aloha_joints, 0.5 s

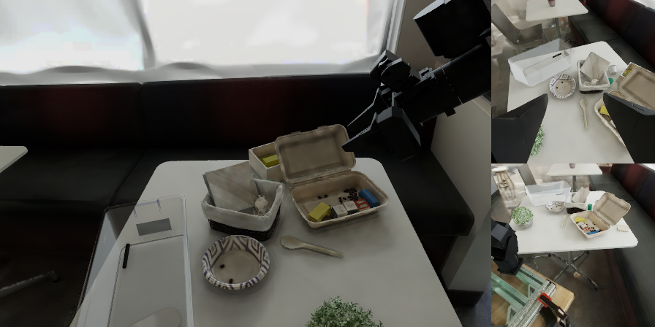R joints -8 73 68 -32 -6 -1, 382 -37 343, 79 -1 -61, -6 -100 -5, 69. Camera 391 423 596, 30 -77 -56, -95 -31 -7
[-0.145, 1.277, 1.184, -0.561, -0.104, -0.010, 0.81]

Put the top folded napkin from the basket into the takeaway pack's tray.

[-0.362, 1.633, 1.099, -0.021, -0.295, 0.062, 0.59]
